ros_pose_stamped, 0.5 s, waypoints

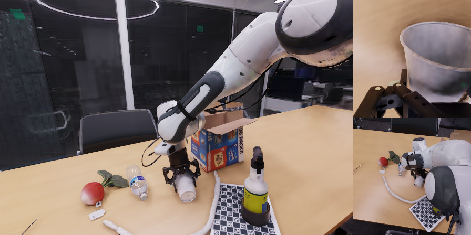R 570 182 31, -22 -12 -97, -26 -95 18, 75. Camera 56 434 501, 88 -38 -29, -40 -92 -2
pose: {position: {x: 0.5698, y: 0.1824, z: 0.0313}, orientation: {x: 0.982, y: -0.142, z: -0.103, w: 0.076}}
gripper: {position: 0.0754}

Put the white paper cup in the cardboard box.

pose: {position: {x: 0.5708, y: 0.1808, z: 0.0308}, orientation: {x: 0.981, y: -0.144, z: -0.101, w: 0.079}}
gripper: {position: 0.0752}
